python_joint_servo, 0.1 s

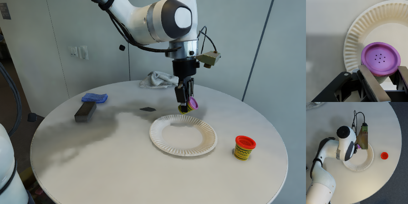R joints -10 -4 -17 -128 -15 126 -105, 452 -275 85, -4 -17 -98, -100 6 3, 38. Camera -51 -359 339, 83 35 -43, 40 -92 2
arm.servo_j([-0.170, -0.064, -0.304, -2.229, -0.256, 2.206, -1.831])
arm.gripper.move(0.038)

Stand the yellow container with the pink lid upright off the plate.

arm.servo_j([-0.134, 0.008, -0.242, -2.201, -0.530, 2.269, -1.534])
arm.gripper.move(0.000)
